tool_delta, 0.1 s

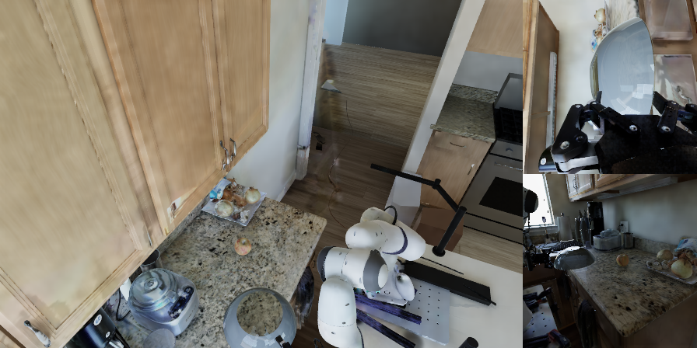R 60 1240 511, -54 9 84, 4 100 -7, 88. Camera 1273, 0 64 77, 100 0 0

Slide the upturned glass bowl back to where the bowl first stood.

R498500501500499500501
